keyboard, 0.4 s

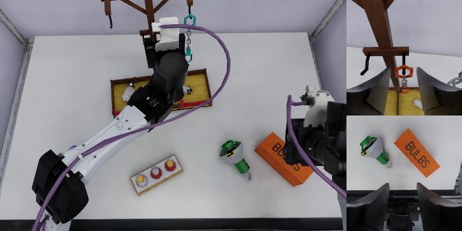R 287 650 168, -1 87 49, 100 0 1, 47. L -38 618 460, -13 8 99, 99 -1 13, 46. Camera 899, -2 93 37, 100 2 0

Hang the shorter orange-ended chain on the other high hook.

L> x45
